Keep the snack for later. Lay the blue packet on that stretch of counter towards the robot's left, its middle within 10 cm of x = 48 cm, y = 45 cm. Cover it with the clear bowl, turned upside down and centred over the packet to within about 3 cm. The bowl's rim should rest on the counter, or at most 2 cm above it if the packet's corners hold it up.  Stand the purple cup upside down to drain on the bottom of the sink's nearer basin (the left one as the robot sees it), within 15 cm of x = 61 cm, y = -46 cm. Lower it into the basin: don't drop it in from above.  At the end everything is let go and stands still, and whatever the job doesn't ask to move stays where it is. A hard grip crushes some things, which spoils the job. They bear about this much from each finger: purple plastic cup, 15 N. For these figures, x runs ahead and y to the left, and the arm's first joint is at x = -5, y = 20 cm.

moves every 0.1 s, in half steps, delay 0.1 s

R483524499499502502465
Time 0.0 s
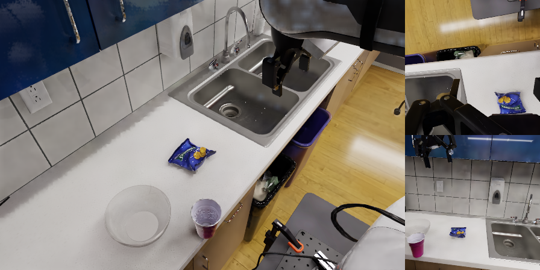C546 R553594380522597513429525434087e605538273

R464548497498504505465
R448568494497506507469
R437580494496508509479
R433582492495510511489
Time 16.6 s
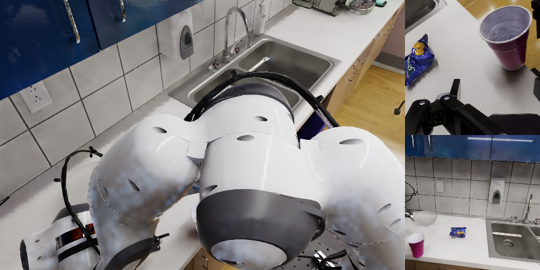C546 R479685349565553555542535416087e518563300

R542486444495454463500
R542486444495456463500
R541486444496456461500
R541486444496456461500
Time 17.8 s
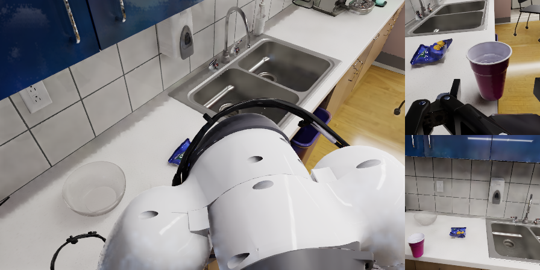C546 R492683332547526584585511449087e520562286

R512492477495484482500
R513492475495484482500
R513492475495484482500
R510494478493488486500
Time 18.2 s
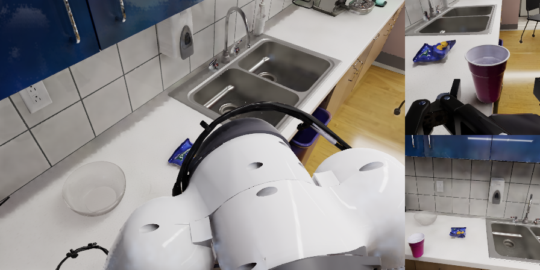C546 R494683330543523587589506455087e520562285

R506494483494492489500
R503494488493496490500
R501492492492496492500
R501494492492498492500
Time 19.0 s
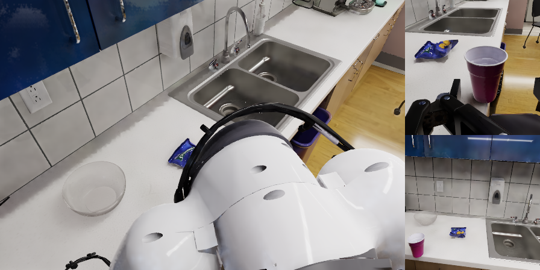C546 R495682328540522589591501459087e521561283

hold
R502504501
R502506501
R500504500
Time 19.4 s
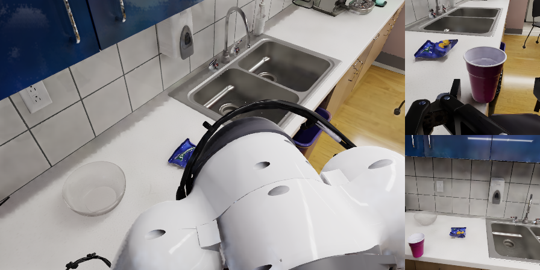C546 R495681328540523589591500459087e521560284

R501504498
R499504497
R499504497
R499504497
R498504499
R498504499
R498504499
R498504499
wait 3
R507526518
R513548534
R517554540
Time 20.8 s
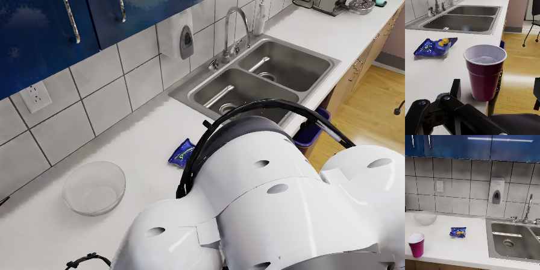C546 R495683328540524588591500459087e521561284

R520566553
R519574561
R516564553505496502500
R519562561505496502500
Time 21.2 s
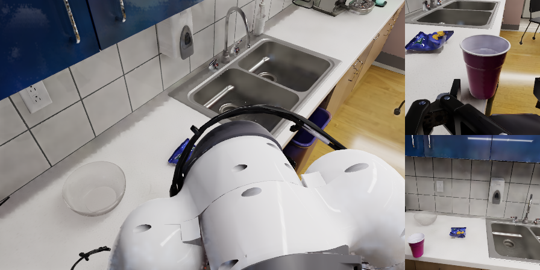C546 R498691335542525587590498457087e517565287

R521560566505496502500
R515546555504496502500
R521540562
R523534567504496502500
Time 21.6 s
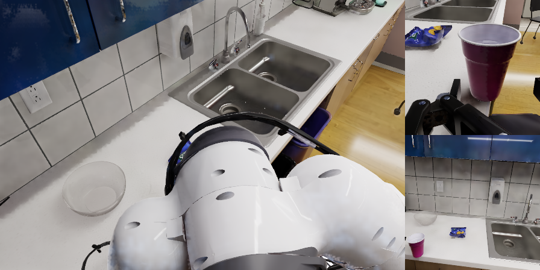C546 R502699343542524587590498457087e514570290

R518524554504494502500
R521520555504494502500
R521518551504494502500
R521516551503494503500
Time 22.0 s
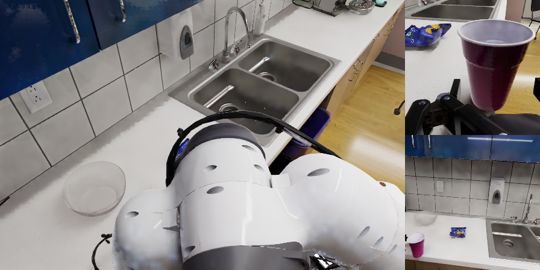C546 R505703350542524587590498457087e512572293

R515514540503496503500
R512512536504496502500
R510510531504496502500
R510510531504494502500
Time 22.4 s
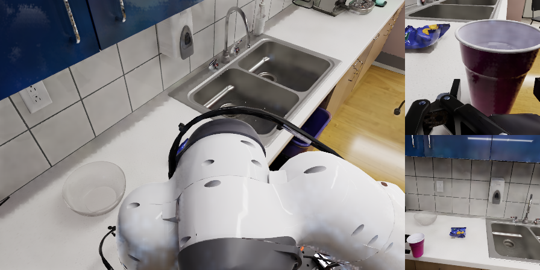C546 R507704355543524587590498456087e512572295

R511510529504494502500
R511510529504494502500
R509510528503496503500
R509510528503496503500
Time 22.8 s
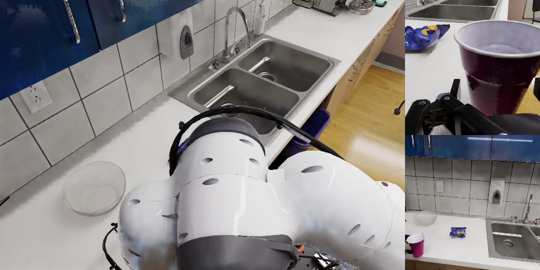C546 R508705358542524587590498457087e512573296

R508508526503496503500
R506508520504496502500
R504506515504494502500
R501506512504494502500
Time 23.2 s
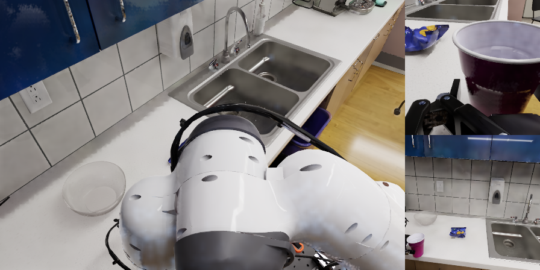C546 R510705361543524587590499456087e511573297

R500506509504494502500
R500504509504494502500
R500504509504494502500
R501504507
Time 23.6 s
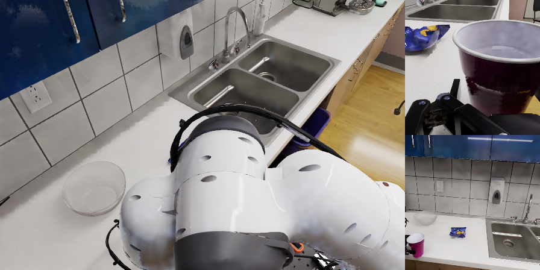C546 R509706361542524588590499457087e511573297

R502502505
hold
hold
hold
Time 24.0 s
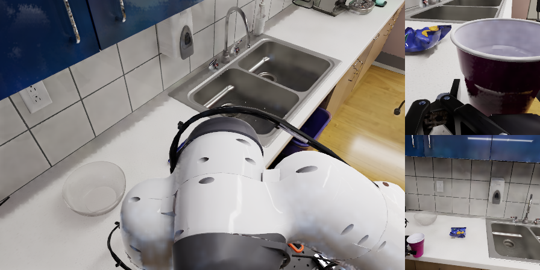C546 R510706362540523589591500459087e511574297

hold
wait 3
R498498499500500500486
R498498499500500500486
R500500500500500500490
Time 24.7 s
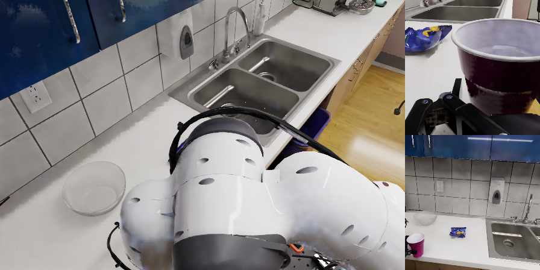C546 R510706362540523589591500459078e511574297

hold
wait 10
R500500500500502500506
R500500500500502500506
hold
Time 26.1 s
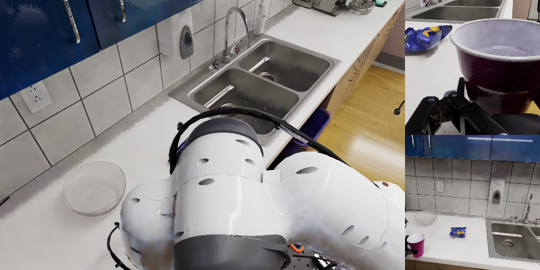C546 R510706362540523589591500459077e511574297

hold
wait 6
R503500499500502500493
R503500499500502500493
hold
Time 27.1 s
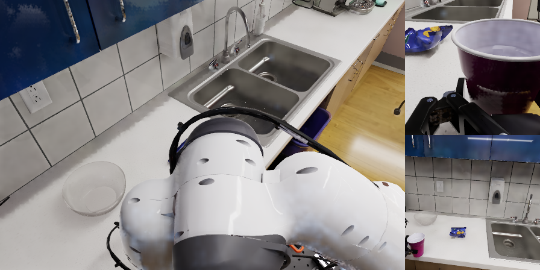C546 R509706362540523589591500459075e511574297

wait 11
R503478503
R507456510
R482450529
R461448548
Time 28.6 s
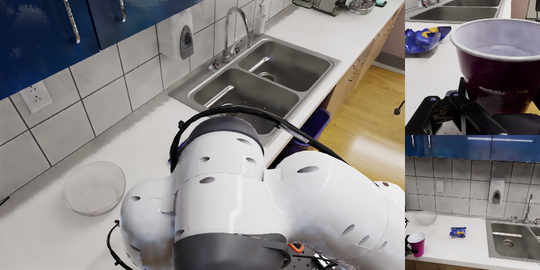C546 R510705363541523588591501458073e511573297

R456456548
R445462554
R441470555499494497500
R440474552499492497500
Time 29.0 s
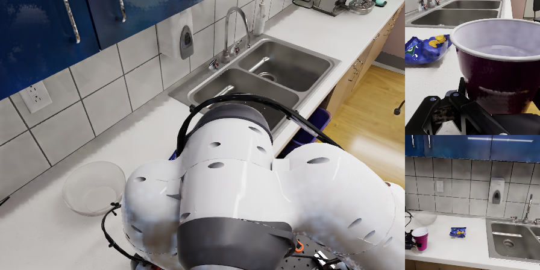C546 R505700369543524587589501455073e513571300

R452480538501492498500
R459482534501492498500
R460484530502492496500
R463486529502492496500
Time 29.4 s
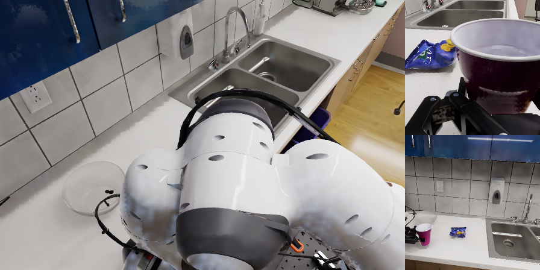C546 R499698374543525587589501455073e513571302

R464488528502492496500
R468490527502492496500
R471492526502492496500
R472492525502492496500
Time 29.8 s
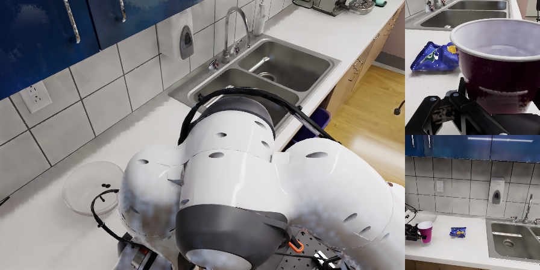C546 R496697377543525587589501455073e513571303

R472494523502492496500
R472494523502492496500
R477496518503492497500
R480498515503492497500
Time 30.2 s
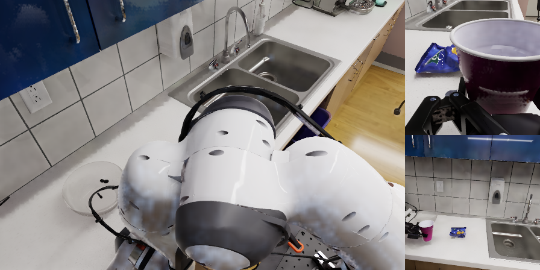C546 R494696379543525587589501455073e513571304

R484500512504490495500
R484500511502490495500
R487500510502492495500
R488498508502494496500
